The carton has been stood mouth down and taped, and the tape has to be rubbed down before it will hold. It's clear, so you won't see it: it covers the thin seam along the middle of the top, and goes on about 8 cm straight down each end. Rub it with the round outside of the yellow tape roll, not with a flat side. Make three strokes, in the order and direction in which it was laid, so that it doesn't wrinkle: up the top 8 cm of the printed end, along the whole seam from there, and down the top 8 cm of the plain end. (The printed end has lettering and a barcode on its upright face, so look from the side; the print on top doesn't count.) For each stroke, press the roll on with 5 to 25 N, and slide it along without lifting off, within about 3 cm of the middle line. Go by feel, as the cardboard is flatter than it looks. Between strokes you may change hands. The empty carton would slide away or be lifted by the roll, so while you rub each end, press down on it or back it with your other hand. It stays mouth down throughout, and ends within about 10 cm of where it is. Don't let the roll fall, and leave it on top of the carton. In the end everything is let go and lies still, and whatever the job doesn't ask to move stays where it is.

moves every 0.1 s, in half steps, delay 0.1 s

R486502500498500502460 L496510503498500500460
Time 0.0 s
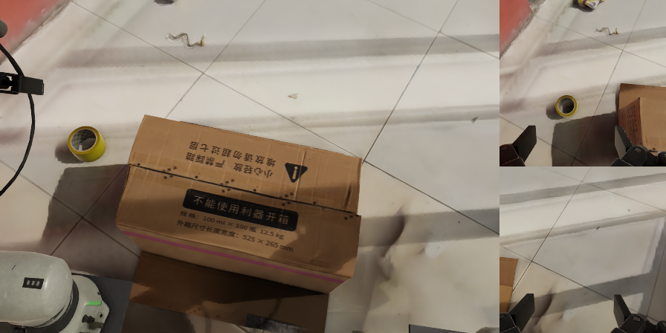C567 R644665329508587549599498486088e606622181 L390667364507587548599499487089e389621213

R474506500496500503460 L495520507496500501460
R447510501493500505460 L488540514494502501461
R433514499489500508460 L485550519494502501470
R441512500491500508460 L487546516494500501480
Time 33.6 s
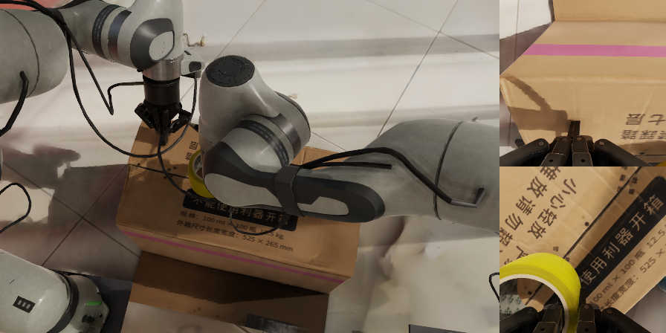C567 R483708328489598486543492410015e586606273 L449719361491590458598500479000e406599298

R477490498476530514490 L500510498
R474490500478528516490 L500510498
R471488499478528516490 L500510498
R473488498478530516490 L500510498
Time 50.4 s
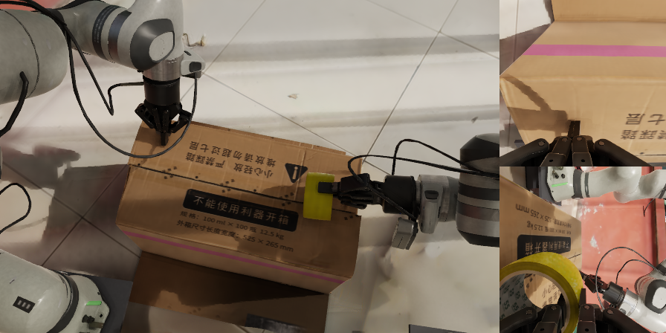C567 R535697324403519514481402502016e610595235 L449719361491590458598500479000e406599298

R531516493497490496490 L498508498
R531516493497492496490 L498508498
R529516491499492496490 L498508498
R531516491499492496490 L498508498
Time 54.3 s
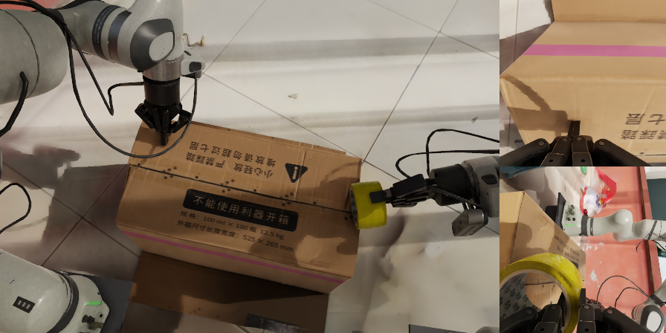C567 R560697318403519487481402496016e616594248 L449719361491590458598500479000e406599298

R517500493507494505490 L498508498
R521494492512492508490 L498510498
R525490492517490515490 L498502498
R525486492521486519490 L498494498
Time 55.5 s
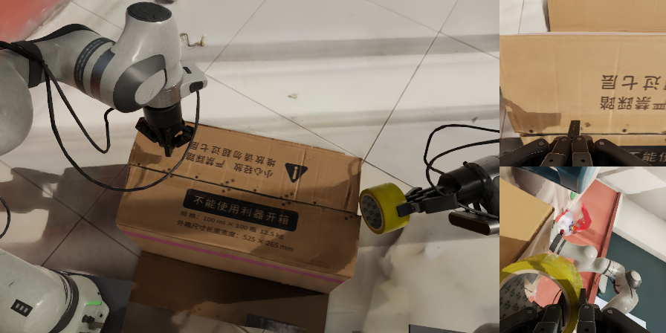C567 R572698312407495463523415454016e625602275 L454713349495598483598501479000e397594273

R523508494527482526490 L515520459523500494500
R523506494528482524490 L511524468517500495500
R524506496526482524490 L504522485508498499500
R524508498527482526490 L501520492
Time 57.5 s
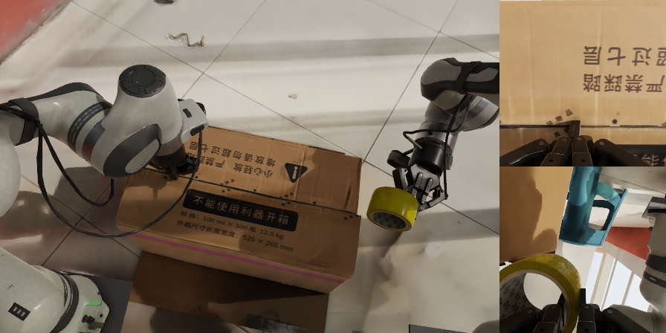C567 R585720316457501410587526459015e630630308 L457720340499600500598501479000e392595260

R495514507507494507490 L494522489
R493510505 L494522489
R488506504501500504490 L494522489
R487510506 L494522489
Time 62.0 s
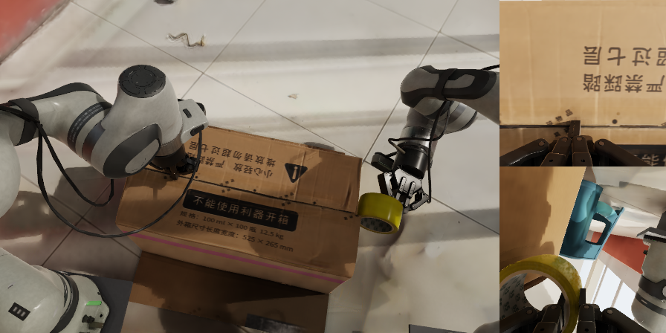C567 R581731318461503408588532464016e628637313 L457720340500600500598500479000e392595260

R490514504 L496522488
R491512506 L496522488
R491512506 L496522488
R491512506 L496522488
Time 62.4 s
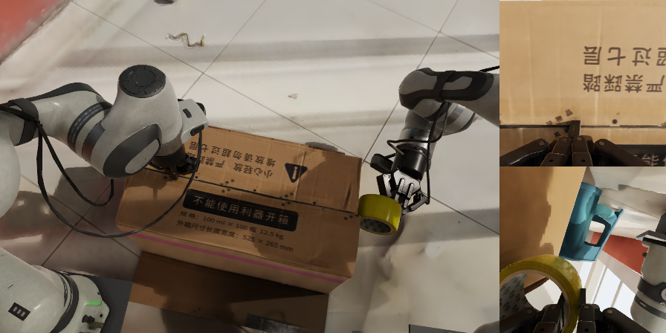C567 R581733318461503408588532464016e628639314 L457720340500600500598500479000e392595260

R490514504 L496522488
R490514504 L496522488
R490512504 L496522488
R490512504 L496522488
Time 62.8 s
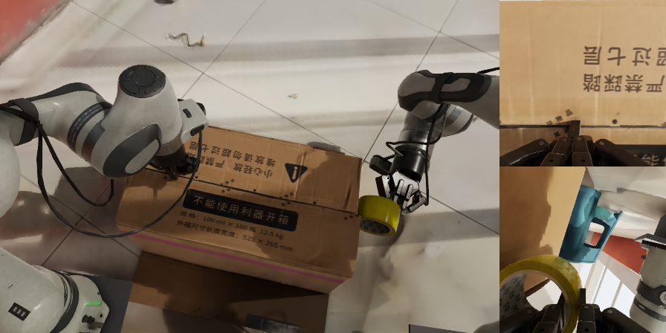C567 R581735318461503408588532464016e628640314 L457720340500600500598500479000e392595260

R491512506 L496522488
R491514506 L496522488
R491512506 L496522488
R490512504 L496522488
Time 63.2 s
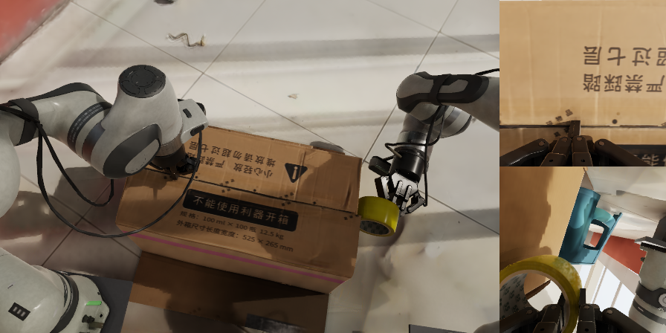C567 R581737318461503408588532464016e628642315 L457720340500600500598500479000e392595260

R490512504 L496522488
R490514504 L496522488
R490514504 L496522488
R490512504 L496522488
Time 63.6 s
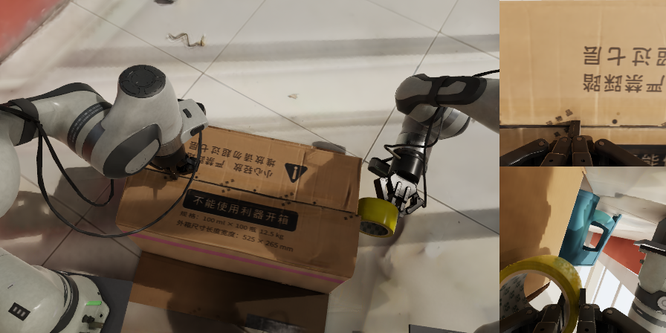C567 R581739318461503408588532464016e628643316 L457720340500600500598500479000e392595260

R491512506 L496522488
R491512506 L496522488
R491514506 L496522488
R490512504 L496522488
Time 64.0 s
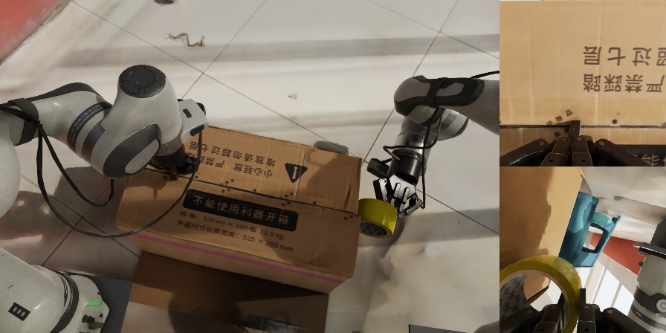C567 R581740318461503408588532464016e628644316 L457720340500600500598500479000e392595260

R490512504 L496522488
R490512504 L496522488
R490514504 L496522488
R490514504 L496522488
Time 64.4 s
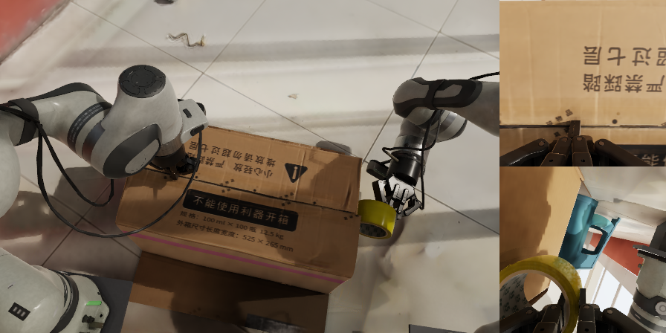C567 R581742318461503408588532464016e628646317 L457720340500600500598500479000e392595260

R491512506 L496522488
R489512506 L496522488
R489512506 L496522488
R488514504 L496522488
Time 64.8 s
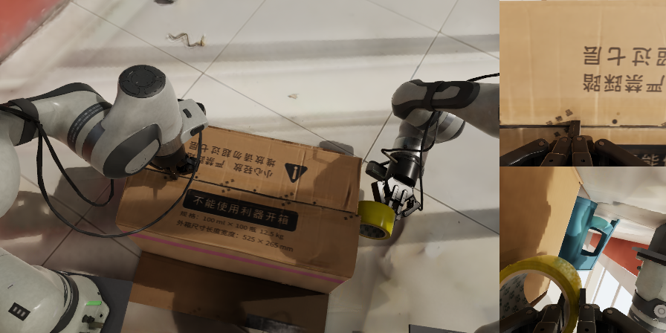C567 R581744318461503408588532464016e628647317 L457720340500600500598500479000e392595260

R488514504 L496522488
R488514504 L496522488
R489512506 L496522488
R489512506 L496522488
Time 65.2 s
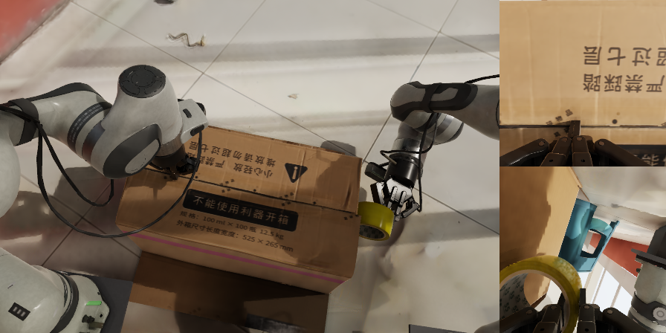C567 R581746318461503408588532464016e628649318 L457720340500600500598500479000e392595260

R488514504 L496522488
R488514504 L496522488
R488512504 L496522488
R489508506 L496522488
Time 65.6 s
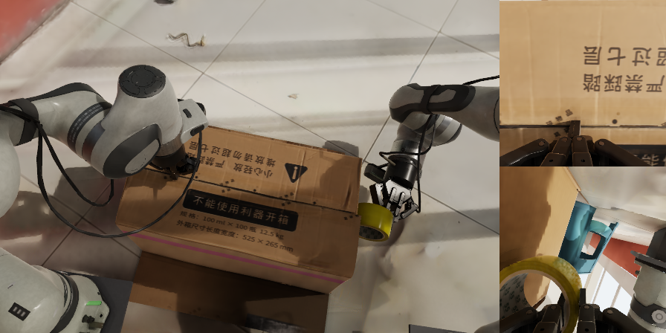C567 R581748318461503408588532464016e627650318 L457720340500600500598500479000e392595260

R489508506 L496522488
R489506506 L496522488
R488504504 L496522488
R488502504 L496522488
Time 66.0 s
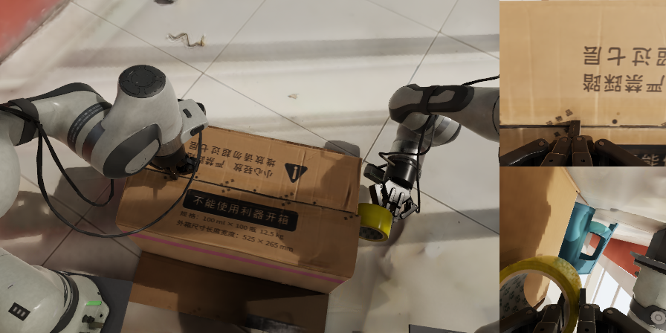C567 R581749318461503408588532464016e627651319 L457720340500600500598500479000e392595260

R488502504 L496522488
R488502504 L496522488
R488502504 L496522488
R488502504 L496522488
R488502504 L496522488
R488502504 L496522488
R488502504 L496522488
R488502504 L496522488
R488502504 L496522488
R488502504 L496522488
R494502503 L496522488
R498502502 L496522488
R508500501502502500490 L496522488
R518496499 L496522488
R526478496510500496490 L497516492
R527466493515500495490 L497510494
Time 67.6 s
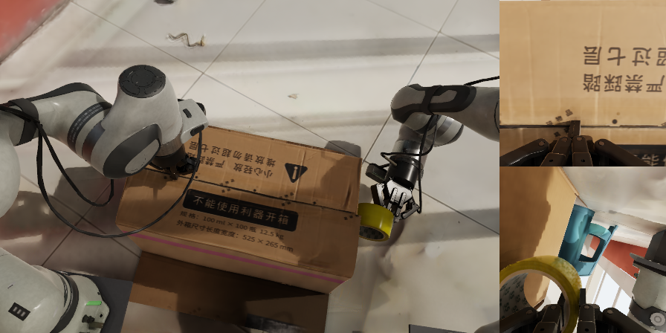C567 R583749318460506409588531463016e628648317 L457720340500600500598500479000e392595260

R517446491525500490490 L495484497
R508436488526502487490 L496458501
R502430489532502484490 L478422504
R497424492534502484490 L462402502
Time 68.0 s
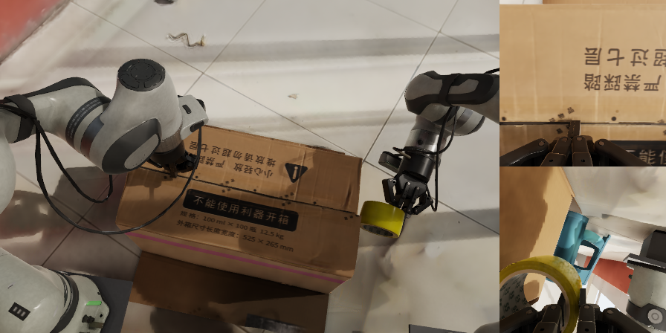C567 R586739318460525412590530468016e626629307 L457715341499600499598501479000e391596257

R494424491536502484490 L443404499
R494424489536504484490 L443412499
R496428488534504484490 L456438501
R494428491532502484490 L471458499
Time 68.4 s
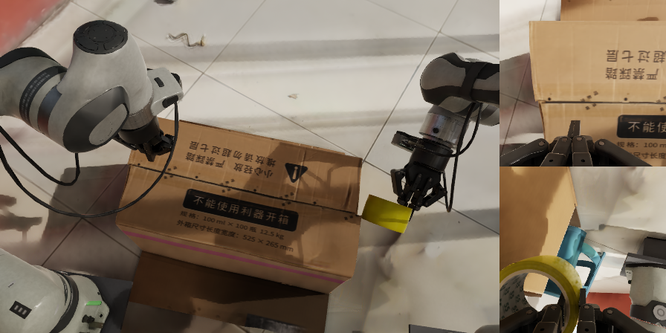C567 R585723318464552423593526474016e620607286 L447697342499600499598501479000e384599246

R495454493519502491490 L488484498
R493456493520502488490 L493492497
R495452495526502487490 L495496497
R495454495523500490490 L497496496
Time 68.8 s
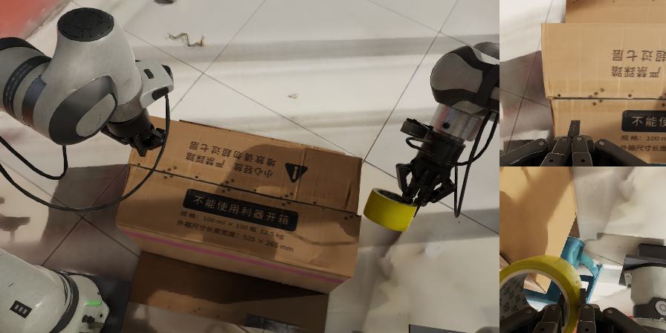C567 R583713318468568434595522477016e615598266 L445694342499600499598501479000e383600244

R482458489522502488490 L497496496
R474476502524504488490 L497496496
R455472508535502482490
R439470500537502480490
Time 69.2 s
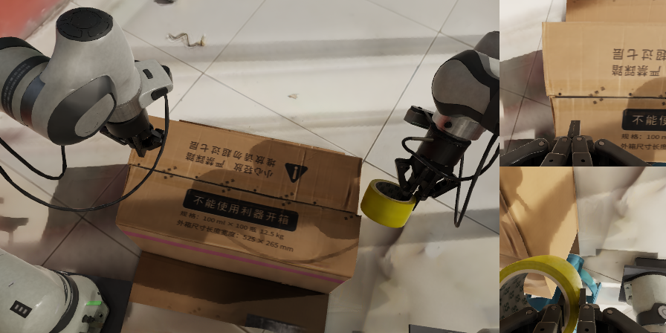C567 R579704318474583450596517479016e610595247 L444693342499600499598501479000e383600244

R434496507534502482490
R437506513532504486490
R457504509521502490490
R456500505520502488490
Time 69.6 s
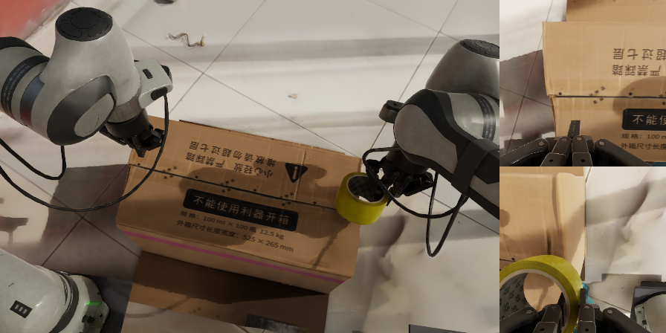C567 R565702320484595473598511481016e606595231 L444693341499600499598501479000e382600244

R449500511524502486490
R455500510522500488490
R456504501522502488490
R458506515524504488490
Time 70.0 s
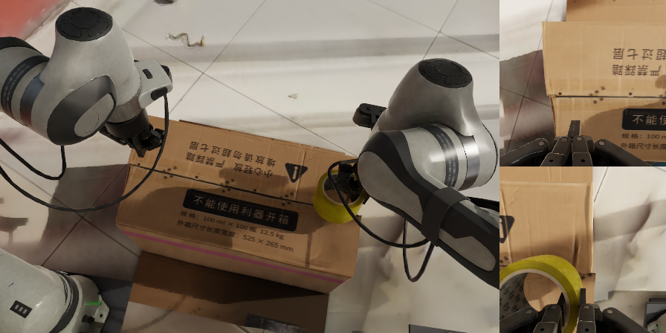C567 R555702322492599488598506481016e604597224 L444693341499600499598501479000e382600244

R459506511520500488490
R470512501514500489490
R484516511515502491490
R477520508513500492490
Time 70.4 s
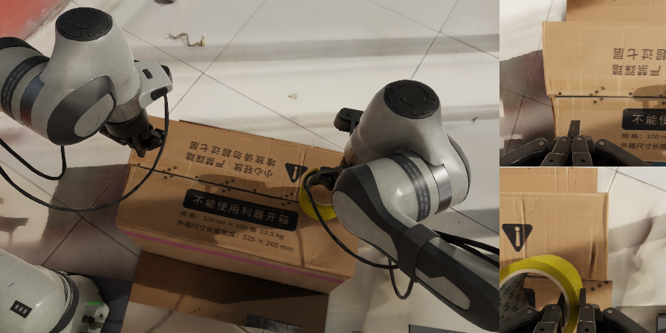C567 R547703324498600502598502480016e602598222 L444693341499600499598501479000e382600244

R484522501507500495490
R497518509
R499522508504500497490
R496518503
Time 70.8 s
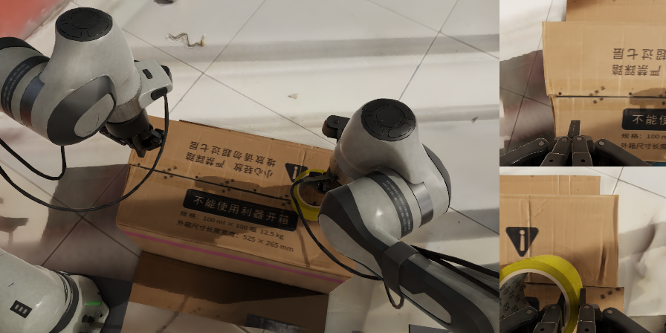C567 R544708324501600507598501480016e601598223 L444693341499600499598501479000e382600244

R498514502
R502514502
R505516505
R503510504
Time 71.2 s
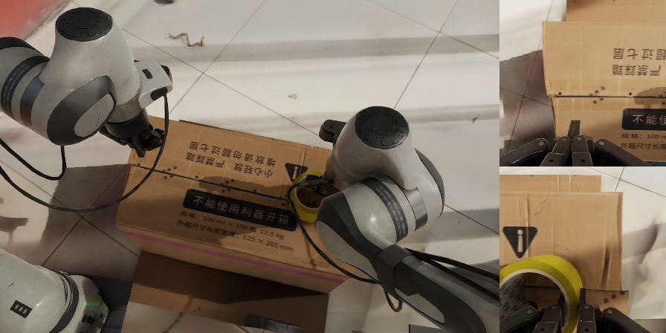C567 R543711324501600508598501480016e600598224 L444693341499600499598501479000e382600244

R502506502
R502504502
R502504502
R503502504
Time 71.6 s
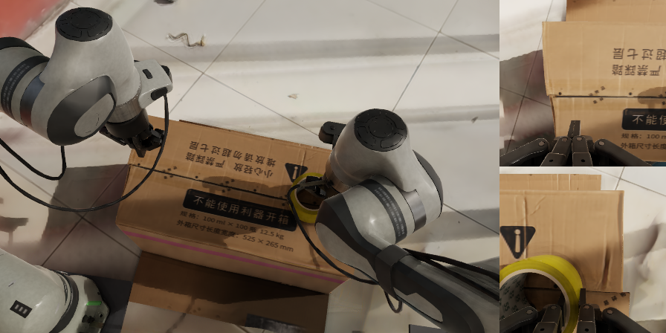C567 R543712324501600508598501480016e600597225 L444693341499600499598501479000e382600244

R503502504
hold
hold
hold
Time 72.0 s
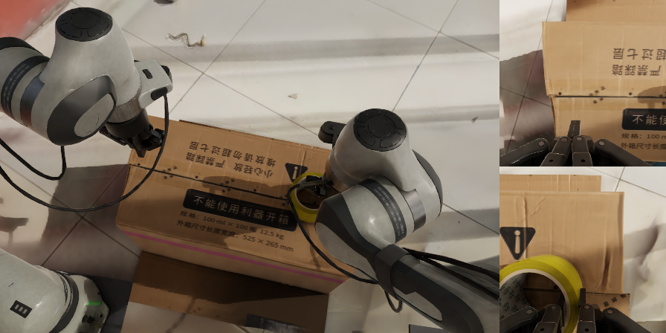C567 R543712324501600508598500480016e600597225 L444693341499600499598501479000e382600244

hold
R502500500500500498529 L500500500502500500540
R502500500500500498529 L500500500500500500540
R502500500500500500529 L500502502500500500540
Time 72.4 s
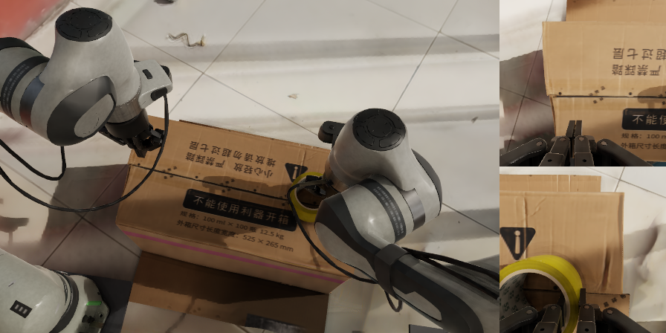C567 R543712324502600508598500480020e600597225 L444693341499600499598501479009e382600243

R498498500500500502521 L500502502500500500532
R498482498500500502512 L502500502500500500523
R500466498 L502498502500500500514
R499440496 L500500500500500500505
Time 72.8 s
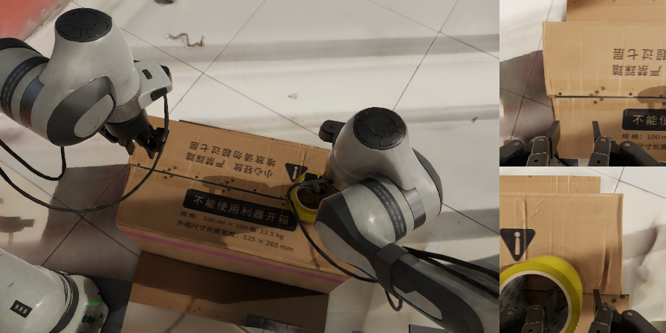C567 R543711325502600509598500480045e600597225 L444693342499600499598501479043e382600243

R499430496
R499428496
R502436498
R502446498
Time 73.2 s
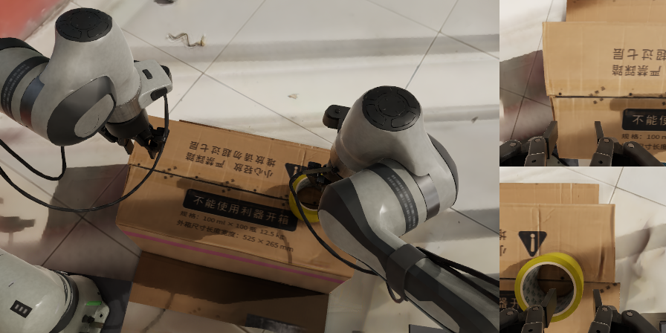C567 R543697325502600509598500480045e601599219 L444693341499600499598501479046e383600243

R502454498
R501464496
R502470498
R502478498
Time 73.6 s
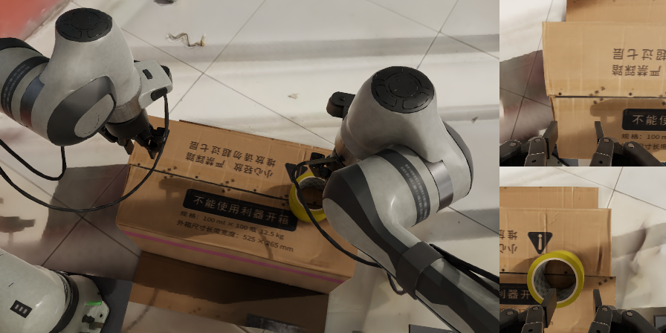C567 R543688325501600509598500480045e602599216 L444693341499600499598501479046e383600243

R502480498
R502484498
R502482498
R502484498
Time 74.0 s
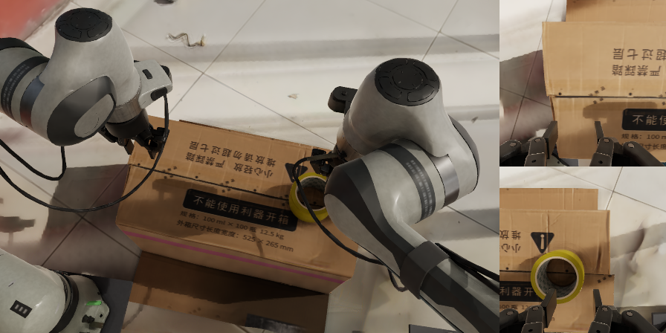C567 R543685325501600509598500480045e602600216 L444693341499600499598501479046e382600243

R502482498
R502488498
R502492500
R504498499
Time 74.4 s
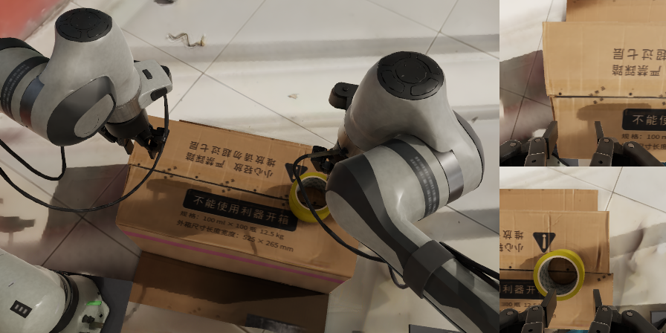C567 R543682325501600508598500480045e602600215 L444693341499600499598501479046e382600243

hold
hold
hold
hold
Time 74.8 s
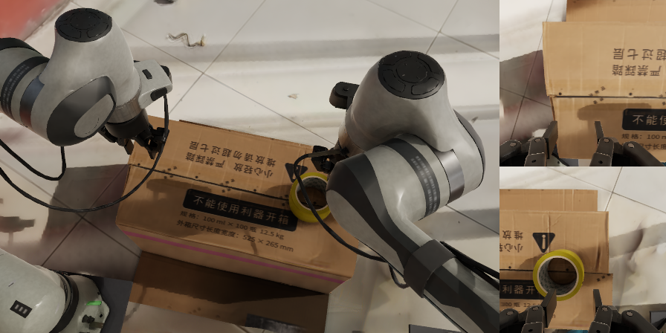C567 R543682325502600508598500480045e602600215 L444693341499600499598501479046e382600243

hold
hold
hold
hold
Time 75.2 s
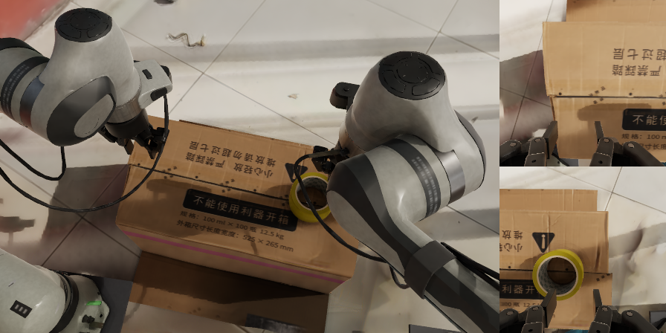C567 R543682324502600508598500480045e602600215 L444693341499600499598501479046e382600243

hold
hold
hold
hold
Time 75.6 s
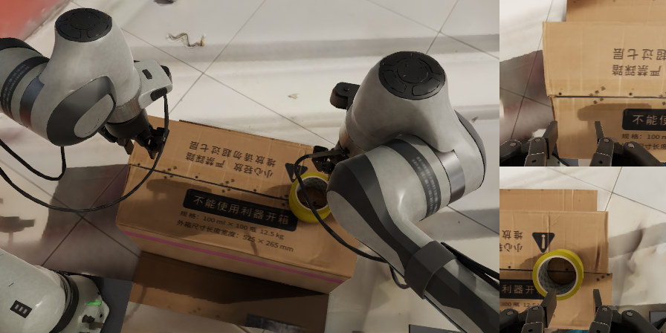C567 R543682324502600509598500480045e602600215 L444693341499600499598501479046e382600243

done
